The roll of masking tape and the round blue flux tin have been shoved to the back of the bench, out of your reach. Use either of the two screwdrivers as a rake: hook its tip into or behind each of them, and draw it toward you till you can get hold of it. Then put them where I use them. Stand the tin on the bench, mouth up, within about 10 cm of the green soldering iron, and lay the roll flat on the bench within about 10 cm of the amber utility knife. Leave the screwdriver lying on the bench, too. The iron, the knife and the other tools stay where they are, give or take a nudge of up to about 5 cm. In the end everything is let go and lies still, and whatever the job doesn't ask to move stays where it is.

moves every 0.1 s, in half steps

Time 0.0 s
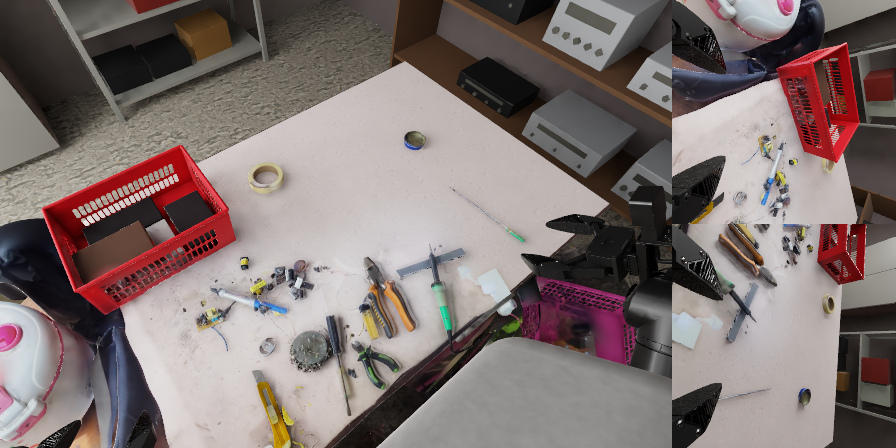C555 R593666357442558557569498572093e600660251 L416670281491560580599498514092e471657176

R493500502500498500500e499500502
R470502510502490501500e495500511
R436504518504480501500e489502522
R400504526506468502500e483502535
R370500527510458503500e480500546
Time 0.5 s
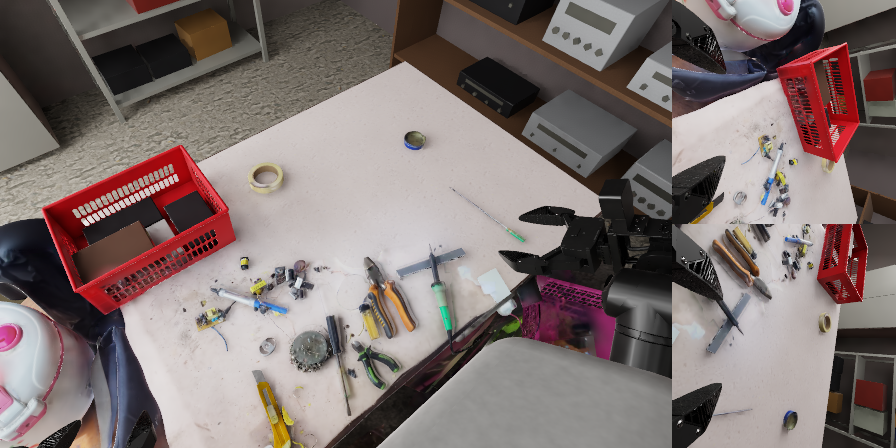C555 R578667361433556549556496583093e597660255 L416670281491560580599498514092e471657176

R344498526511450503500e475498555
R321496517514442502500e471496562
R304490505516436501500e466492569
R294488490520432498500e463486572
R292488470522428496500e462482576
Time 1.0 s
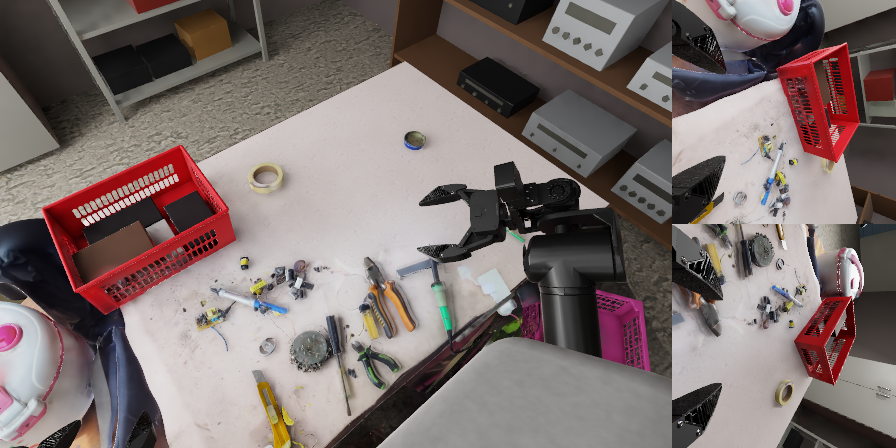C555 R532666362416552515506481598093e590658271 L416670281491560580599498514092e471657176

R296492448525424495500e460476576
R310498430528422492500e460470578
R331508415529422488500e458464575
R358520409529422486500e459460573
R386532407528426483500e462456570
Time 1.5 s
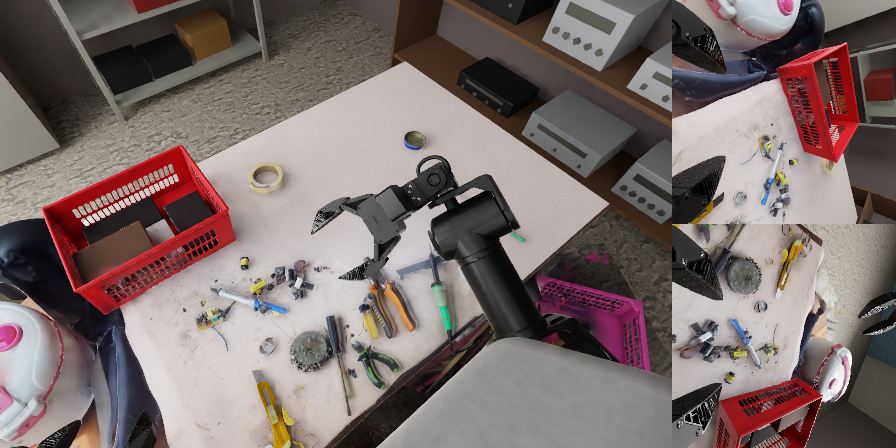C555 R490668342426561472442461572093e580650289 L416670281491560580599498514092e471657176

R419546410529430482500e466452565
R451556420529432480500e467452559
R482564436528436477500e469450555
R508564454526444477500e472450550
R530564471524450476500e478452544
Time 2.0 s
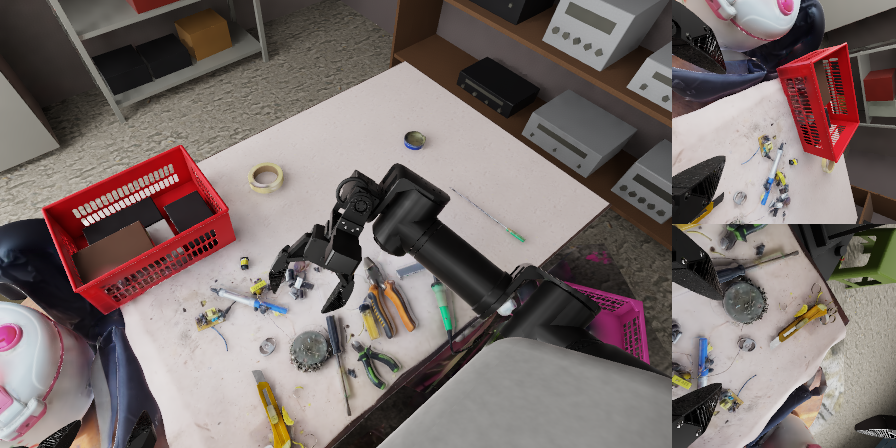C555 R482682325459580456409463518093e572638302 L416670281491560580599498514092e471657176

R543562488522456475500e480452538
R553554504520462477500e481454534
R559544514517468478500e485460529
R557536519514474481500e489464524
R549526519511480485500e490470518
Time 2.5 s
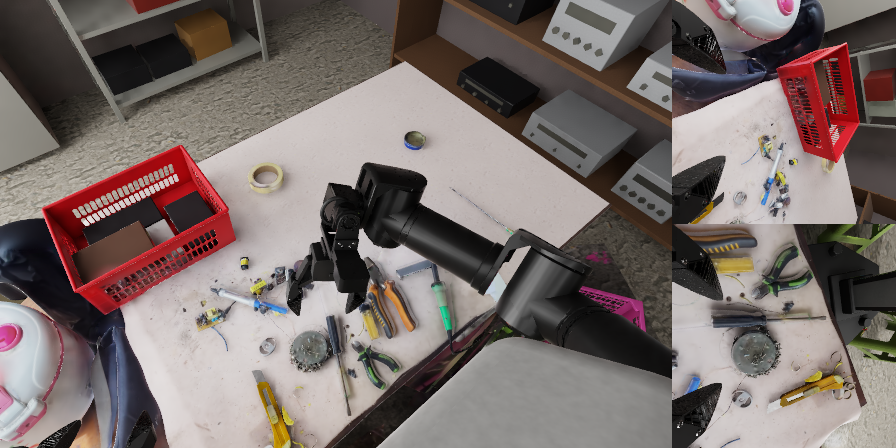C555 R495694326487591461403480485093e569629309 L416670281491560580599498514092e471657176

R538516518508486488500e492478512
R523508513504492493500e496486507
R508504507e497494503
hold
hold
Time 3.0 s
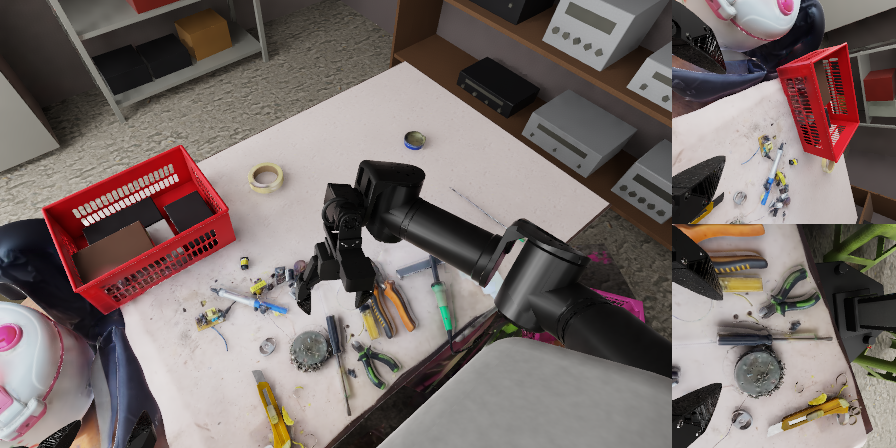C555 R499695328493593463403484480093e568627311 L416670281491560580599498514092e471657176

hold
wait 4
R500508500500500500460
R501518498502500501460
R501524498502500499460
R501526496501500498460e497484510
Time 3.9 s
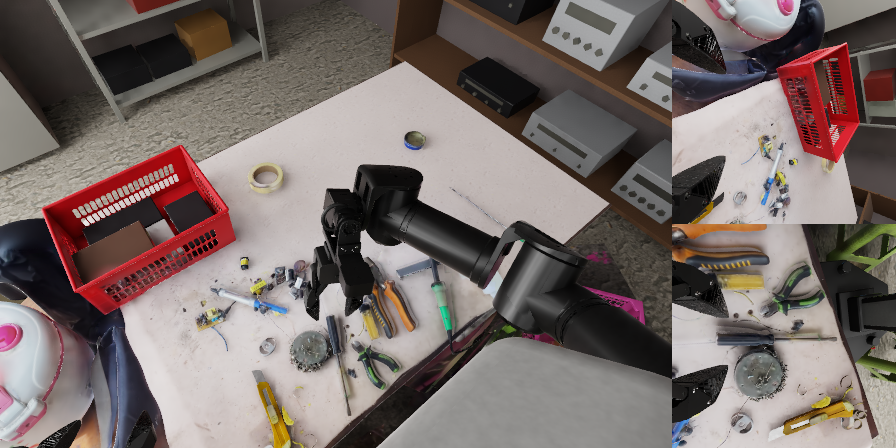C555 R498699328492593464404484479051e567627311 L416670281491560580599498514092e471657176

R499526498500500500475e497480511
R508526507503500497485
R506526502501500498495
R501524498
R500520500
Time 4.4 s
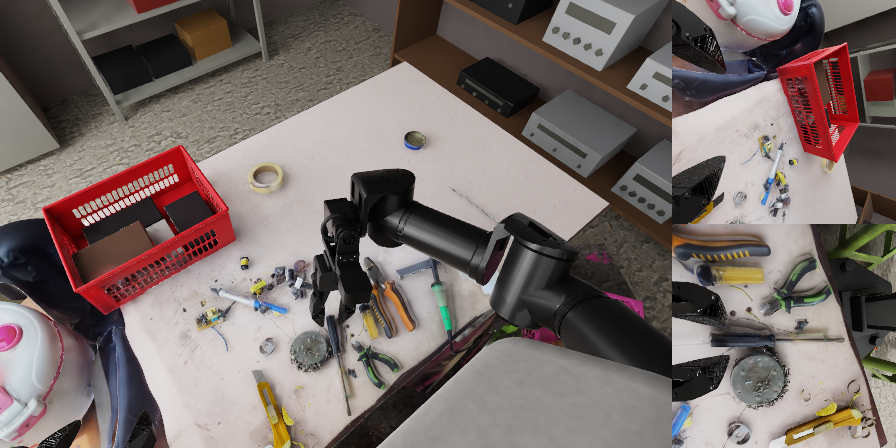C555 R498705328493593464404484479032e565625311 L416670281491560580599498514092e471657176

R500516500e496490505
R498508499502500501467e502490507
R505504504503500497467
R505502504501500498476
R504502501500500500481
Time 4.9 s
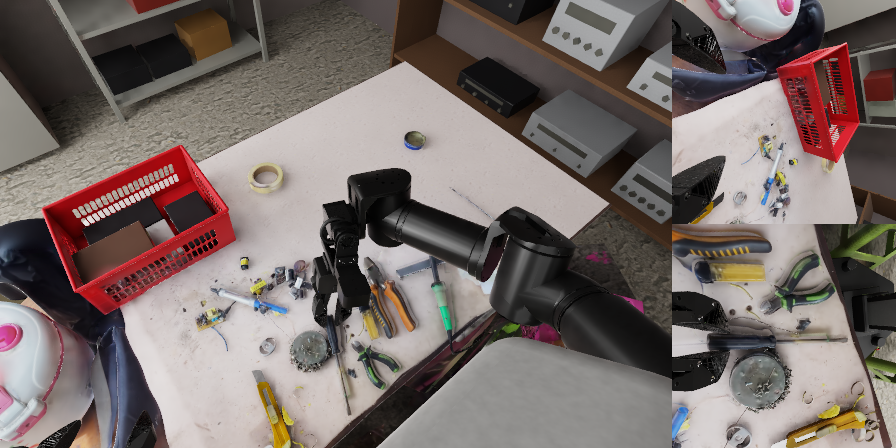C555 R498706328493593465404484479020e565623312 L416670281491560580599498514092e471657176

R502502501500500500481
R502502501500500500481
R505474506
R507446511
R509414526504502501490
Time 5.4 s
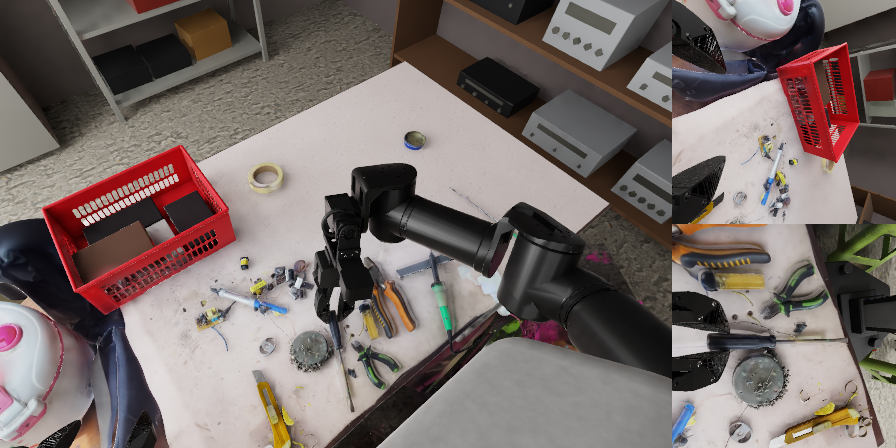C555 R499700329494593465403486479020e569622314 L416670281491560580599498514092e471657176

R514400538508502502490
R520402556518502503490
R527412569524504503490e563436532
R533418577530504505490e566430531
R541424584533504502490
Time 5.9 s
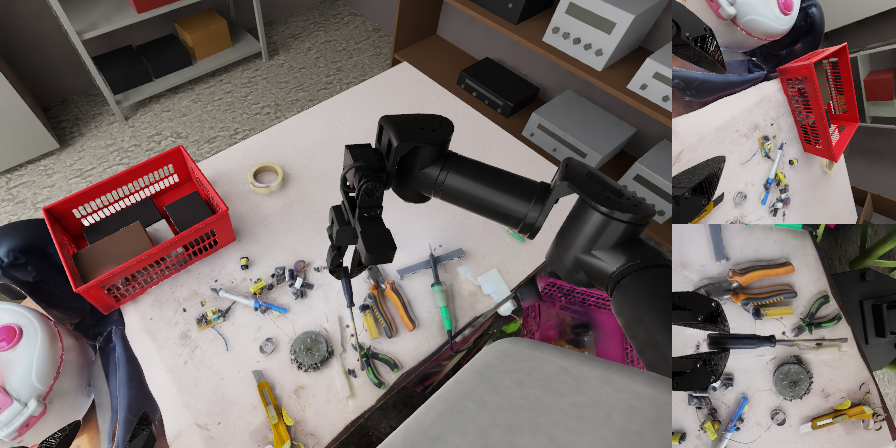C555 R506678345491598483403487480020e583610320 L416670281491560580599498514092e471657176

R540426581533504502490
R536424582532504504490
R535424584532506505490
R536424582530506505490e544448505
R536424580530506503490e541448502
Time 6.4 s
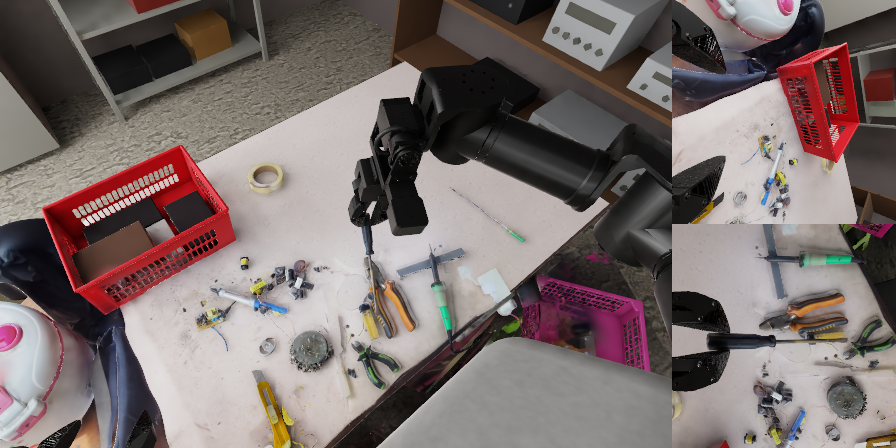C555 R516661365489599510402491482020e595600321 L416670281491560580599498514092e471657176

R540424583533506502490
R538426581532506504490
R538424583532506504490
R536422582532506504490
R534424579530504503490
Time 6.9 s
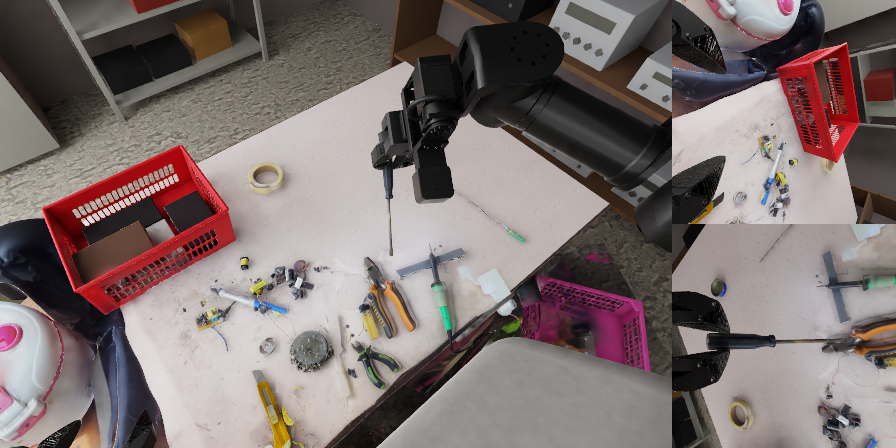C555 R526643386489592538401494485020e603592321 L416670281491560580599498514092e471657176

R537424578530504503490
R538422581532506504490
R538422581532506504490
R537424578530506503490
R536428574529506502490
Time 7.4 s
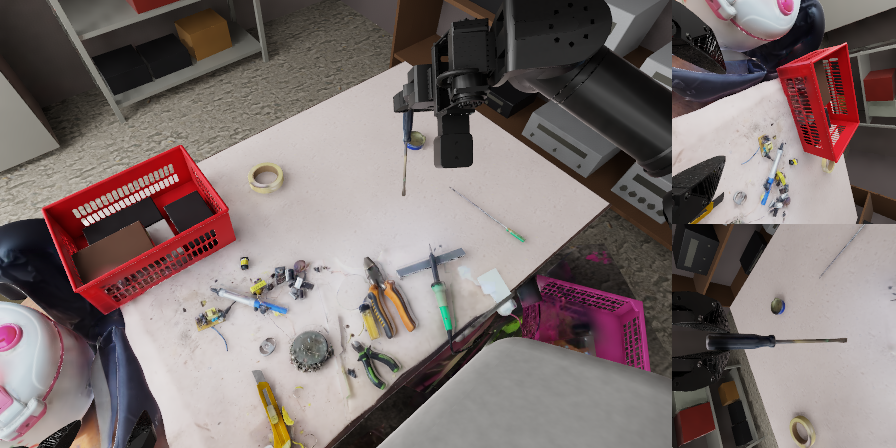C555 R536625406490577563401496489020e607588319 L416670281491560580599498514092e471657176

R537432570528504504490
R521460540516502503490
R509484513
R498496499
hold
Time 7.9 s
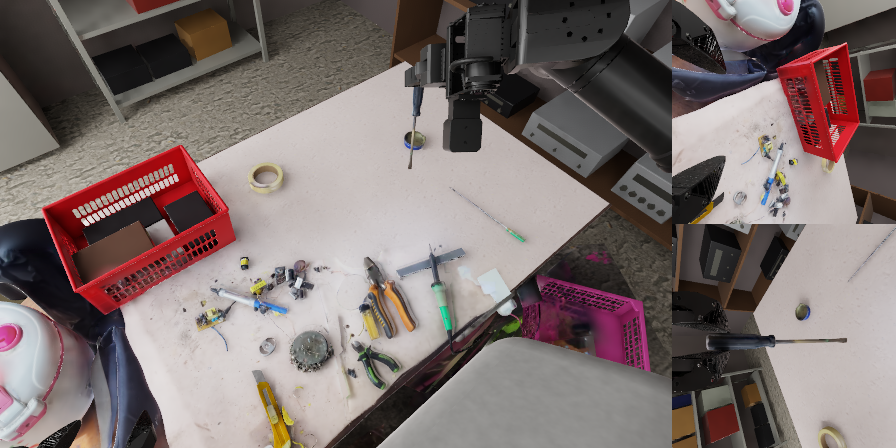C555 R540619413490571570401495490020e609587319 L416670281491560580599498514092e471657176

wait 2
R500504506501502502490e498502501
R506520527503508505490e496512501
R517546555506514508490e493524502
R528570580511520512490e489536503
R540586594515522511490e489546501
